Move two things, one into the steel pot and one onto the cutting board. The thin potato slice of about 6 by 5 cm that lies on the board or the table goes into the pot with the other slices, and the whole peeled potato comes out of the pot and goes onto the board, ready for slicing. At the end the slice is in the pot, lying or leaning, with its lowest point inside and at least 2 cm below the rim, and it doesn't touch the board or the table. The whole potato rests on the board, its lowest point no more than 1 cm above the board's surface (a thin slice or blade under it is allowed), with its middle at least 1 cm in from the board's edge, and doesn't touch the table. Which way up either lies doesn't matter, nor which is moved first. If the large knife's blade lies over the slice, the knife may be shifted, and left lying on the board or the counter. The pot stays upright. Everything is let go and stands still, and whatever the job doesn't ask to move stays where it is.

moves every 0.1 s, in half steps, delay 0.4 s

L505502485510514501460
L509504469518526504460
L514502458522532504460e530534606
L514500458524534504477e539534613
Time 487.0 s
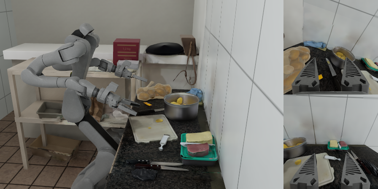C520 R494661629592536488488498401119e336618669 L508658763594535493504469405119e344619761

L514500454524536504486
L516498454522534504500
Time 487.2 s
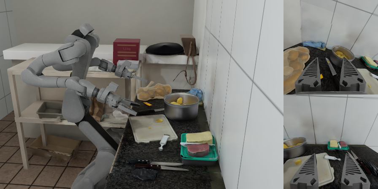C520 R494661629592536488488498401119e336618669 L509659761592537487497474403075e345621766

L516498454520534502500
L514496454522534502500
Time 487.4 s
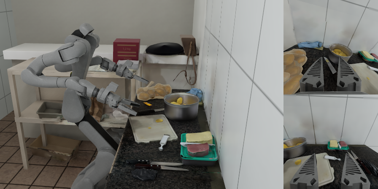C520 R494661629592536488488498401119e336618669 L510660757590540481487483402053e349624776

L514500458522534504500
L514500458522536504500
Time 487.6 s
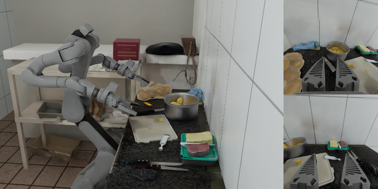C520 R494661629592536488488498401119e336618669 L511661754586544474476490403051e354628784

L514498458522534504500e612504598
L514500460524534504500e617490593
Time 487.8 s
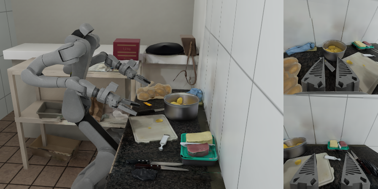C520 R494661629592536488488498401119e336618669 L513661748581548466462499407051e364632795

L517502468526534502500
L517500466524534502500
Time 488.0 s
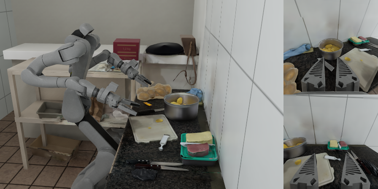C520 R494661629592536488488498401119e336618669 L513661744575552460451504413051e374634804

L513502463524532504500
L513502465524532504500
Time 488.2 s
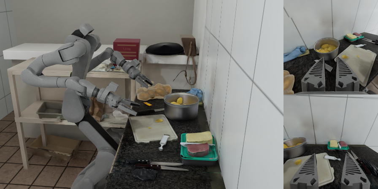C520 R494661629592536488488498401119e336618669 L514662741571556457444509418051e382633810

L517500468524534504500e626422556
L517500470524532504500e623406549
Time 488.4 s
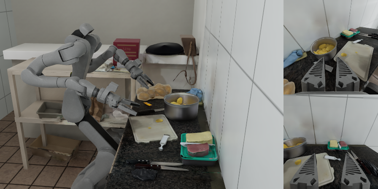C520 R494661629592536488488498401119e336618669 L516662737565560454434515426051e394631817

L524498476526532500500
L524494476526532500500
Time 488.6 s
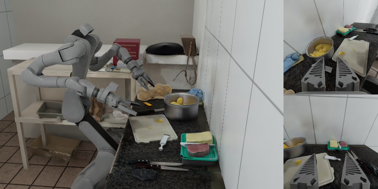C520 R494661629592536488488498401119e336618669 L516663733559565452426519435051e406627822

L523492472524532500500
L530484475524530498500
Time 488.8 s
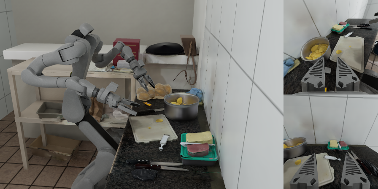C520 R494661629592536488488498401119e336618669 L516665729551570450418521446051e418619827

L532480475524530498500e609402484
L540470472522532496500e610416473
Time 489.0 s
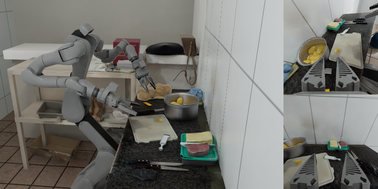C520 R494661629592536488488498401119e336618669 L517666726543575451412523459051e430610829

L543466470522532496500e609434462
L549464467524532494500e608444452
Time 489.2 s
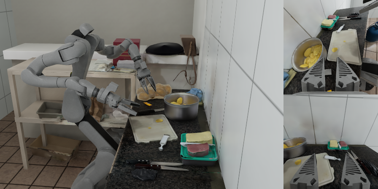C520 R494661629592536488488498401119e336618669 L516669722534582453406524474051e444600828

L547462461522534494500
L544462460520532494500
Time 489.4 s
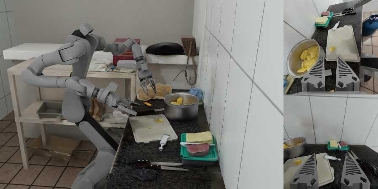C520 R494661629592536488488498401119e336618669 L516670719528585455404523484051e451595826

L536472458520532496500
L528478455520534498500
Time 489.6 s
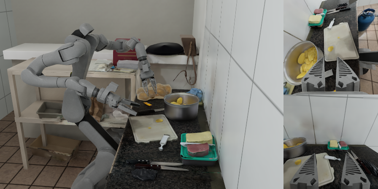C520 R494661629592536488488498401119e336618669 L519670716521590461403523500051e464589820

L526482455520534500500
L524486458520534500500e559428418
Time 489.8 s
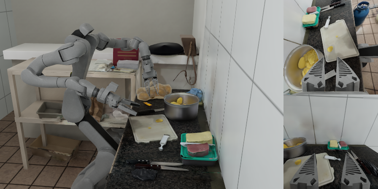C520 R494661629592536488488498401119e336618669 L521669714518592465403522510051e471585816

L524488458522534500500e552424413
L526480457520532500500
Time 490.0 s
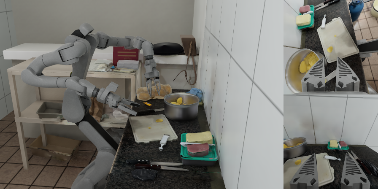C520 R494661629592536488488498401119e336618669 L523669710512595472405519526051e480580807

L517484470512520499500
L512492475512518499500e517454442
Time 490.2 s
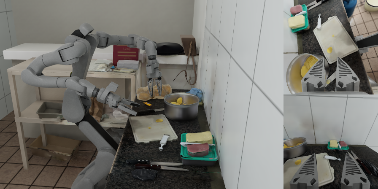C520 R494661629592536488488498401119e336618669 L523670707508597477408516535051e484575801

L510500479514520501500e516448432
L515490470512520501500
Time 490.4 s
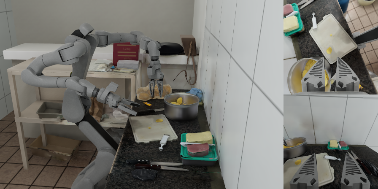C520 R494661629592536488488498401119e336618669 L526668703505599484413512548051e489569792

L510490479506512499500
L503496486506510501500
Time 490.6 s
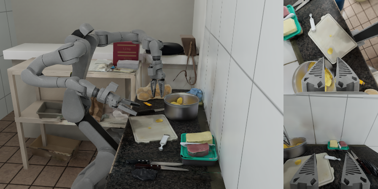C520 R494661629592536488488498401119e336618669 L526669701503599488416509553051e491564785

L503500492508512501500e500462458
L507500489508512499500e497456452
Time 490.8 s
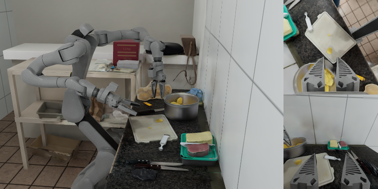C520 R494661629592536488488498401119e336618669 L528668699502600491419507558051e492562780

L510488483506510497500
L508492483506510499500
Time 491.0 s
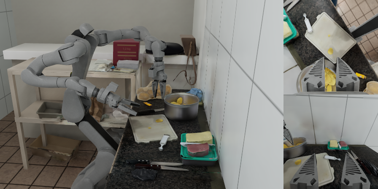C520 R494661629592536488488498401119e336618669 L527669698501600494421504561051e493560776

L501500488506510503500
L503500492504508502500e492468461
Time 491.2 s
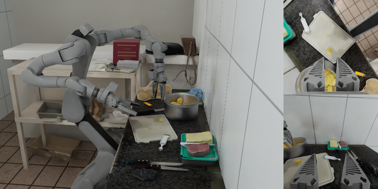C520 R494661629592536488488498401119e336618669 L528669698501600496423503564051e493557773

L504500498e491468473
L507488493
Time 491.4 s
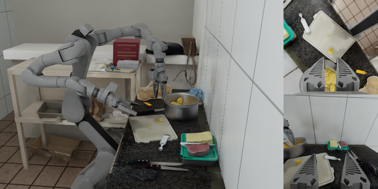C520 R494661629592536488488498401119e336618669 L528668696501600498425502566051e493556770

L502494496
hold
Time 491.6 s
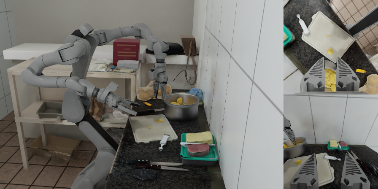C520 R494661629592536488488498401119e336618669 L528670696499600500427499568051e493554767

hold
hold
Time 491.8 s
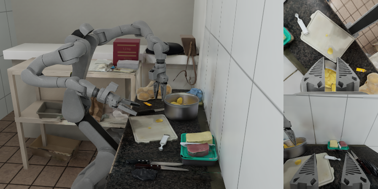C520 R494661629592536488488498401119e336618669 L529669695500600500427500569051e492552765

hold
hold
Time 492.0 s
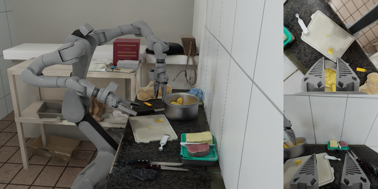C520 R494661629592536488488498401119e336618669 L529668695500600500427500569051e492551765

L500530498
L500560498
